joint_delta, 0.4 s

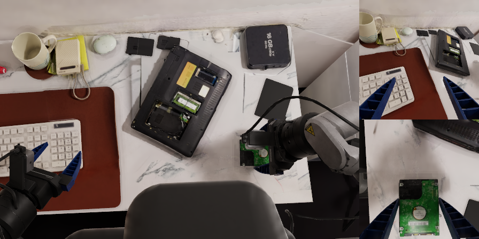R joints -8 -50 25 -102 113 -71 26, 240 -217 45, -6 41 -91, 99 -7 -9, 74. L joints 41 20 15 -127 -101 -47 -43, 251 258 165, 72 -42 -55, -32 -91 28, 88. Camera 117 -7 1188, 19 -1 -98, -5 -100 0

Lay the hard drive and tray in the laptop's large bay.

R369518512617338408717485 L372519414590614394347499
